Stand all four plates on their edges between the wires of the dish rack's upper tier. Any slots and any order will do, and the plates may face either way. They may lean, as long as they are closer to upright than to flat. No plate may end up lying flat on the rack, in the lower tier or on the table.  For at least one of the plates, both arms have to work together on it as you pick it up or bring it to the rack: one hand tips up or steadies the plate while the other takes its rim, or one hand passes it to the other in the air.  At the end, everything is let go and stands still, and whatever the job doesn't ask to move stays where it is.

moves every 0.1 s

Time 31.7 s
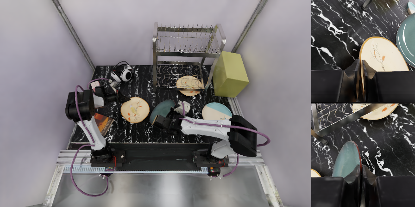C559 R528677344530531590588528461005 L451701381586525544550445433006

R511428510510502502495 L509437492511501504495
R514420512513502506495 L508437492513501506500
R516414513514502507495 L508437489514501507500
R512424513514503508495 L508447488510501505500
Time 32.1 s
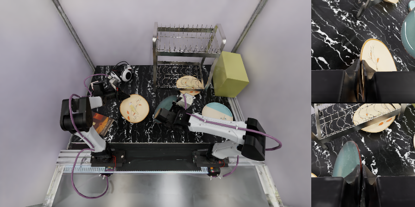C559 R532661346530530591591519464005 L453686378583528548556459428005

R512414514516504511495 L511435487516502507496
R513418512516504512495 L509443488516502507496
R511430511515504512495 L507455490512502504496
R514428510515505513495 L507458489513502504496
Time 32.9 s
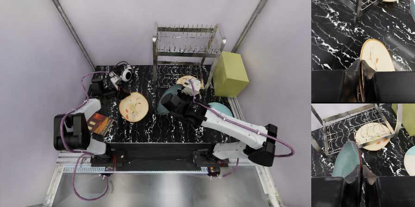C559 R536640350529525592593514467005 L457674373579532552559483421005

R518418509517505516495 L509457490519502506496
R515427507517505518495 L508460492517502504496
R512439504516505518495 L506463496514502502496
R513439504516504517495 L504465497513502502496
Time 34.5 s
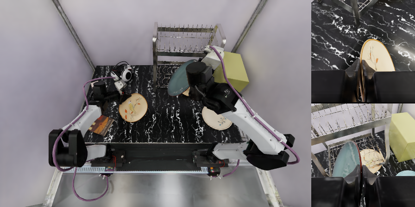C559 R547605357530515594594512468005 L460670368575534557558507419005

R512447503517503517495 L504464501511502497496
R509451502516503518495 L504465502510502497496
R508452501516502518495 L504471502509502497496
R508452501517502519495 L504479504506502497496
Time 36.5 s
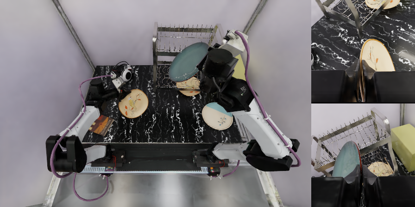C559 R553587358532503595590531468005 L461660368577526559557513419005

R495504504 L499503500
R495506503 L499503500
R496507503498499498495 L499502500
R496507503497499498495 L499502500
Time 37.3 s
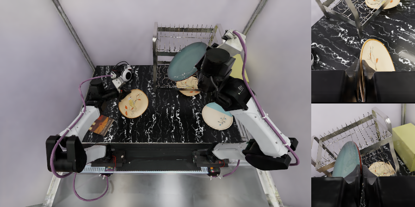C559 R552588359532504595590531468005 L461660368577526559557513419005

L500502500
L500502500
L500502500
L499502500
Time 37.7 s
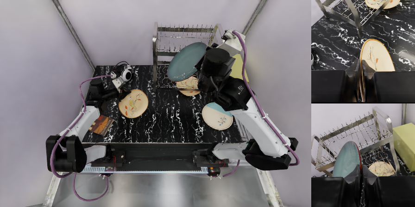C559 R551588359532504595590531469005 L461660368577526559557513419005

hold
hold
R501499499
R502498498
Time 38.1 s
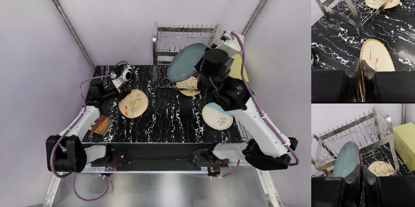C559 R551589359531504595590530469005 L461660368577526559557513419005

R502498498
R502498498
R502498499
hold
hold
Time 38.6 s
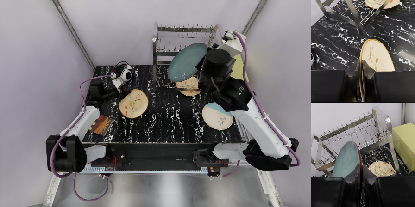C559 R552588359532504595590531469005 L461660368577526559557513419005

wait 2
R501495502
R503490504501500498495
R509477510503500496495
R514463515505500495495
R518448525508501494495
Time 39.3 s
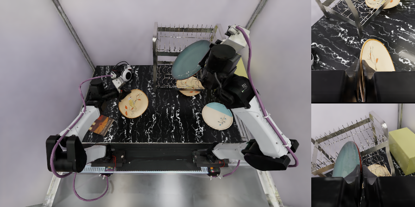C559 R556584361534502594591527467005 L461660368577526559557513419005

R519441531511500494495
R518443540512500491495
R517448546511499488495
R512456548511498487495
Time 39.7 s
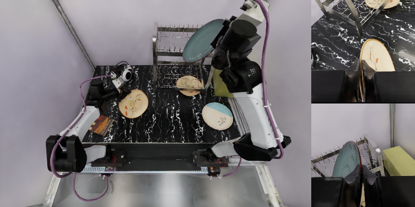C559 R567570373540492591590522462005 L461661368577526559557513419005

R508461547510497486495
R504466543510496487495
R504466541511496486495
R506465541513496486495
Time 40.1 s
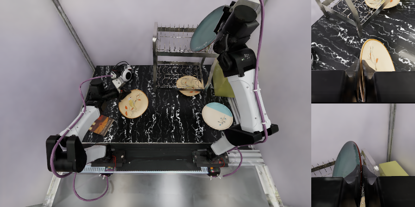C559 R572566387540485590592511462005 L461661368577526559557513419005

R506465539514497486495
R506467540515497484495
R504468541515497482495
R500471533514496484495
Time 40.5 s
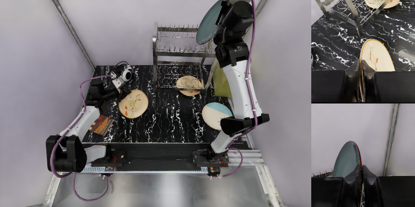C559 R576565401538475589592500461005 L461661368577526559557513419005

R499474533513497481495
R497476531513497480495
R496474522513497483495
R496476519512498483495
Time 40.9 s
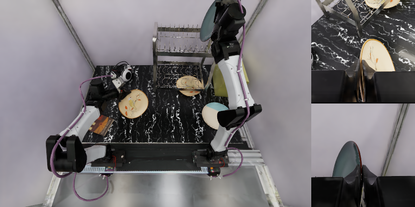C559 R578567412533469589591486462005 L461661368577526559557513419005

R495478515511498483495
R494477512510498484495
R495478509510498486495
R494482507508499487495
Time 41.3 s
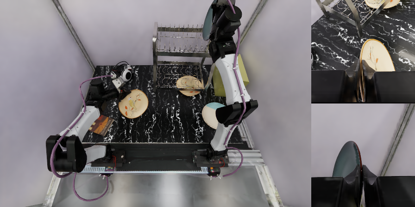C559 R578568418529465589589476462005 L461661368577526559557513419005

R494483505507499488495
R494483503507499488495
R494485503507499489495
R494487503506499490495
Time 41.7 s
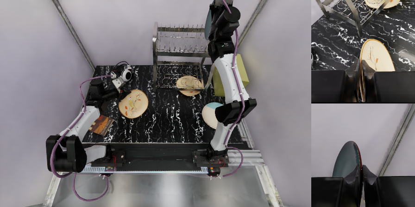C559 R577568419527462589587470461005 L461661368577526559557513419005

R494491505505499490495
R494497507503499489495
R494499507502498490495
R494499507502498492495
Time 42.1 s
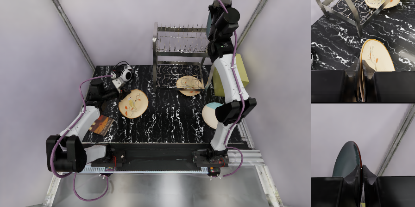C559 R577568420525461589585465460005 L461661368577526559557513419005

R494495504503498494495
R494491502504498495495
R494491502504498495495
R494491502504498495495
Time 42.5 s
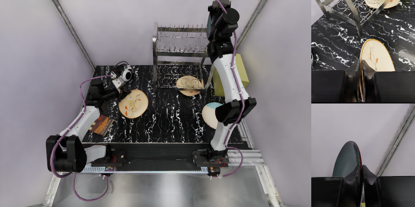C559 R577569420525461589584463461005 L461661368577526559557513419005

R494492501504498496495
R496492500504498497495
R497493498503499499495
R499494498
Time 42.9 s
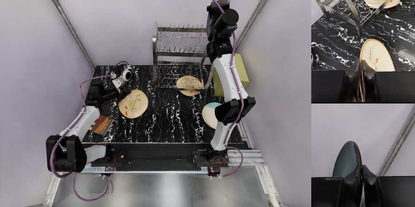C559 R576567421521458588584461461005 L461661368577526559557513419005

R500497498
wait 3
R501501498 L502497500500502499496
R501503497 L504494500501504498496
R501511494 L511484501502509495496
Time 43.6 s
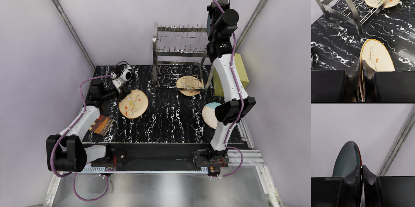C559 R576567421521457588584462461005 L461661368577527558557512419005

R501519492 L519474501504514491496
R501526490 L530461502506518488496
R503519484 L538447504509521486496
R505500477506501502495 L535443504511519487496
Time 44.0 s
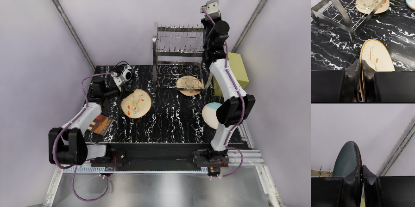C559 R575583425520464591583457465005 L466659369584522549549507413005

R506487473510501502495 L540442502511520487496
R506489475508501502495 L541446499509520487496
R505494479507501502495 L541450499507519488496
R504497482505501502495 L542450499507519488496
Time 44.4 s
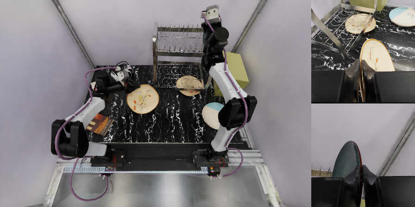C559 R575585422520460589583460463005 L477650371593511535535508407005

R502499484504501502495 L542448498507519488496
R501502486 L542448499508519488496
R501501486 L543448498508518488496
R501502487 L542449497507518489496
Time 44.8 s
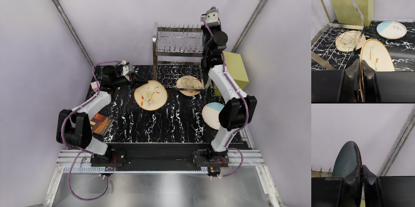C559 R575586421521457588584461461005 L488642371598502521521508403005

R500503488 L542449497507517489496
R501502489499502501521 L542448497507517489496
R501502490498501501521 L541449497507516489496
R501502491497501501519 L541451496506515489496
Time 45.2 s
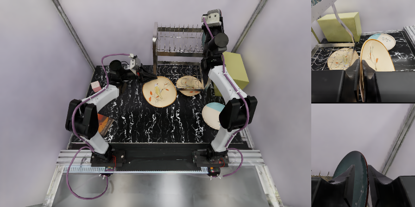C559 R576583419521452585584464459024 L501633371600493503504512401005

R497511492493501500500 L541452495505514489496
R494520496489501499500 L541452495505514489496
R491527498487501499500 L540452495504513489496
R492532502486501499500 L527461496503508491496
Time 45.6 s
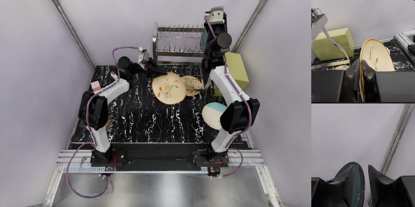C559 R575576414521446581585468457025 L515624370597485483486518403005

R491534494484497499500 L527462495501508491496
R489534486483494500500 L529461494501509491496
R487533481482492500500 L533458496501510490496
R484530473483487501500 L534461494500509489496
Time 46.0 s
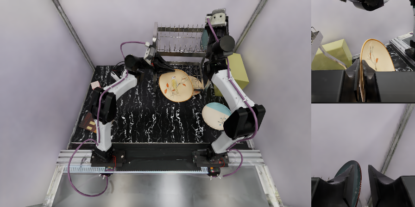C559 R573574406517446582586467460025 L524618369594482471475524406005

R481534471482483501500 L530464491498508490496
R480544474479481501500 L527464492497507490496
R479550476478481501500 L522464493496506490496
R480554478477481501500 L519466494495505490496
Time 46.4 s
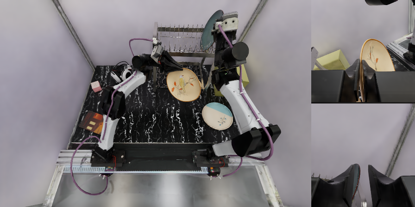C559 R570569392506444583591468472025 L532614367590479461468529410005

R480559479476482501500 L516469494493504491496
R484559492476486500500 L511472496492502492496
R485560491476487500500 L509474497492501493496
R485562490476486500500 L507473498492500493496
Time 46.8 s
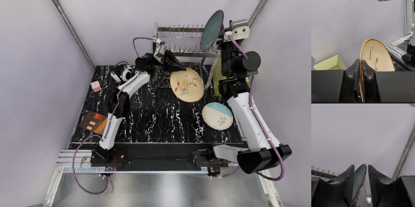C559 R566568378492445583594468488025 L536612365587478455463531412005

R484568486474485500500 L507472499492500492496
R487563493476488501500 L507474500492500493496
R488559489477488501500 L506476500491499493496
R488562489476488501500 L505478501490499494496
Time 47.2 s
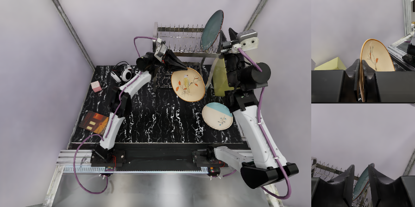C559 R563568366481445581595468501025 L536611365586477454462533414005

R487569487474486500500 L503477501490498494496
R489566496474489500500 L503477502491498494496
R489563493475488501500 L503477502491498494496
R487566494474487501500 L503477502491498494496
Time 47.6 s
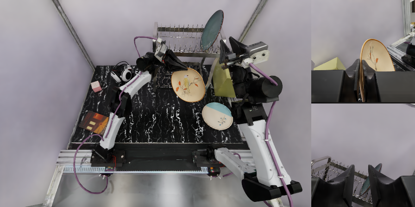C559 R560569354470446579593467513025 L537611364585477453461532413005

R486573491472486501500 L503478502492498494496
R489569500473489501500 L502480504492497493496
R487567497474488502500 L501483506494497493496
R486568497473486502500 L500487506495497494496
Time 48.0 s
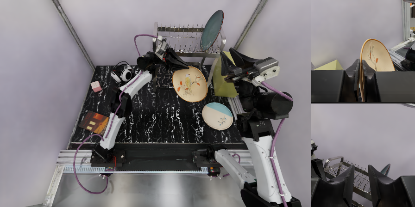C559 R558571341460446574591466524025 L538608364585473455462529412005

R483577501471483502500 L499489504497498495496
R487573511471487501500 L499494503498498497496
R486573514472486502500 L499497502
R489566521473489502500
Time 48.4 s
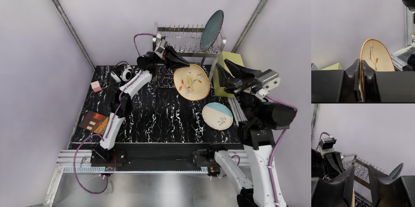C559 R554577335450450571586466537025 L538606365585469457465527410005

R491568529473492503500
R494562533476495503500
R495560537478497503500
R497560539478499503500
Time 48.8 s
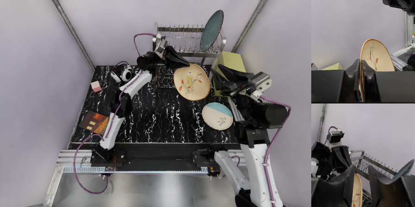C559 R552583336445453569584467544025 L538606365585468458465527410005

R498556537478500503500
R500554536478501503500
R500552534479501503500 L499499498
R499553534479501503500 L498498497
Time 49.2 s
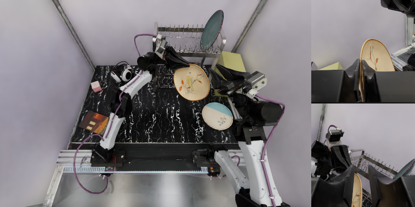C559 R552585339445452569584467544025 L538607365585469458465526410005

R499555535478501503500 L498497497
R499556536478501503500 L498497497
R500554533478501503500 L498495496
R500552531478501503500 L498495496
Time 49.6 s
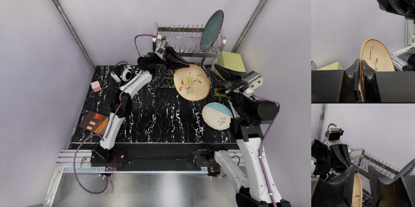C559 R552587341445453569583467544025 L538607366585469458465526410005

R500549528478501503500 L498495496
R500548527478501503500 L498496497
R500549528478501503500 L498497497
R500549528478501503500
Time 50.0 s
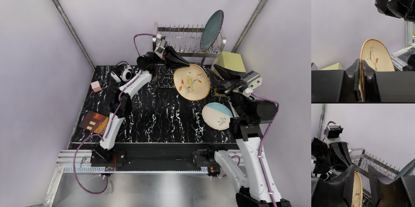C559 R551588342445454569583468545025 L538606365585469458465527410005

R501547526479501502500
R502537521482502502500 L501502500
R502526512487502501500 L501503500
R502515505492502501500 L501502500
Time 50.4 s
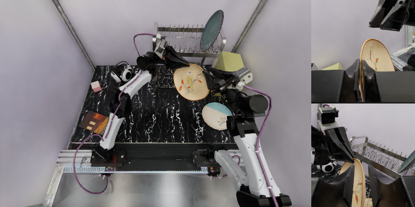C559 R552597347446462575584476548025 L538605365585469458465527410005

R501509501495501500500 L500502500
R500506500497500499500 L500502501
R500503499 L500502501
hold
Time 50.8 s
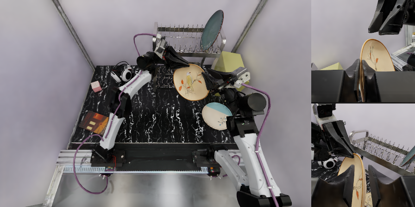C559 R552600349447466578585479549025 L538606365585469457465527410005

R500497498
R500497499
R500497499
R499496498
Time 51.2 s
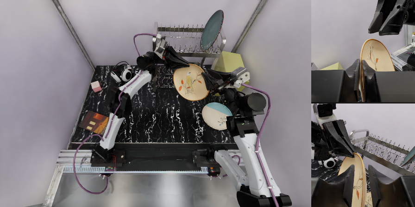C559 R552600349447467578585479549025 L538606365585469457465527410005

R499496498
R499496498
R500496499
R500496499 L501502501
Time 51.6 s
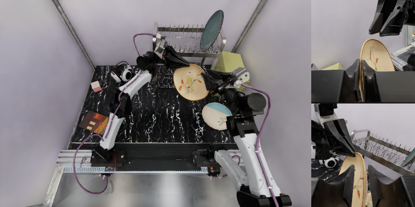C559 R551601348446467577584479550025 L537605364585469457465528411005

R500496499 L501503501
R501496499 L501503501
R501496499 L501503501
R501497499 L501503501
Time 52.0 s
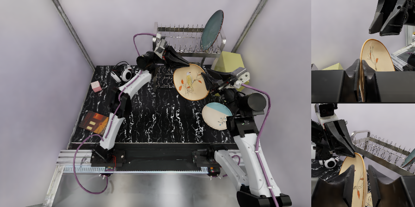C559 R551600348446466577584479550025 L537605364585469457465528411005

R501498499 L501503502
R501498500 L501503502
L501503501
L501503501
L501502501
R500498499 L501503502
R500504502 L501503502
R500509506500502500500 L501502501
R501516510 L501502501
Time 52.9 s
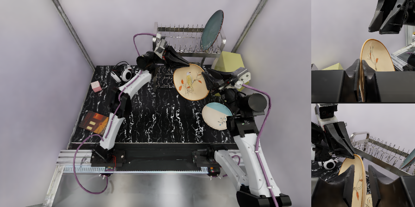C559 R551599348446465576584478549025 L537605364585469457465528411005

R501525515500503499500 L501502501
R502530517499503499500 L500502501
R501528517499503500500 L500502501
R501522515499503500500 L501502501
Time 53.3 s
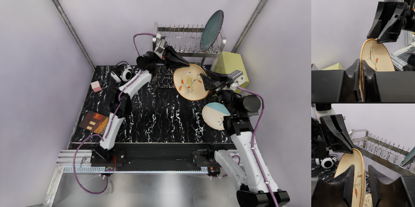C559 R552605351447465577585477548025 L537605364585469457465528411005

R501517513 L501502501
R501513509499502500474 L501502501
R500511506499502500474 L500502501
R500512505498502500484 L501502501
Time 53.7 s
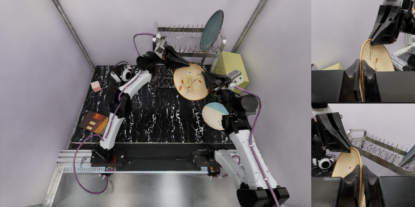C559 R552605353448463577585476547006 L537605364585469457465528410005

R499513505497501500494 L500502501
R499514506497501500494 L500502501
R499514506497501500494 L500502501
R499512504497501500494 L501502500500500500526
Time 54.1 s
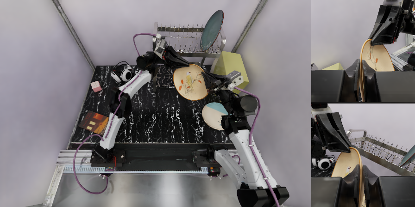C559 R552606353448463577585476546006 L537605365585469457465528411006

R500511504497501500494 L501501500500500500526
R500509503497500500494 L500501501500500500523
R502492499 L501504500
R502474492509501501494 L501505499
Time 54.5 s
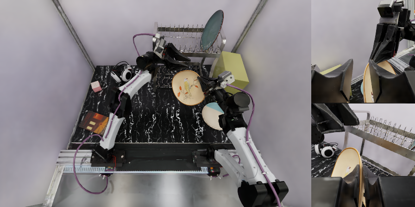C559 R551618357447476581585482549006 L537604365585467458467528410030

R502467490512501502494 L501505499
R502467490512501502494 L500505500
R502470491511500502494 L496503501
R501475493509500501494 L491500502
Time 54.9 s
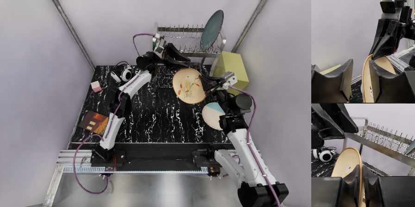C559 R552613355448470580586479547006 L537604365585467458467528410030

R501478498506500501494 L482495503500500503500
R501482502502501500494 L475490505499498503500
R503477509500503499494 L467490507497494506500
R504474517497506499494 L463488505496490508500
